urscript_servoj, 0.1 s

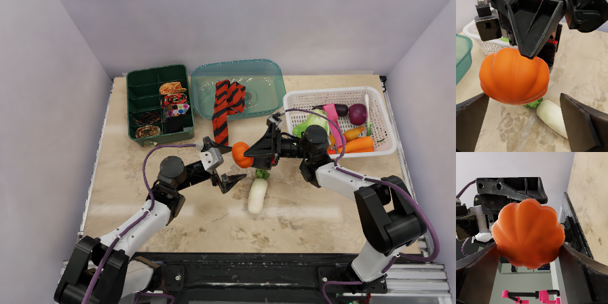R joints 23 111 56 53 -64 89, 327 11 204, 7 100 -1, -2 -1 -100, 70. L joints -23 83 34 45 43 1, 315 45 197, 40 -91 -6, -91 -40 2, 86. Camera 46 52 921, 38 2 -92, 1 -100 -2
servoj([0.3937, 1.9344, 0.9812, 0.9256, -1.1135, 1.5536]) # right
rq_move(46) # right
servoj([-0.4013, 1.4439, 0.6003, 0.7824, 0.7515, 0.0255]) # left
rq_move(0) # left

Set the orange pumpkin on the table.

rq_move(166) # right
servoj([-0.4426, 1.4781, 0.6302, 0.8254, 0.6951, 0.0153]) # left
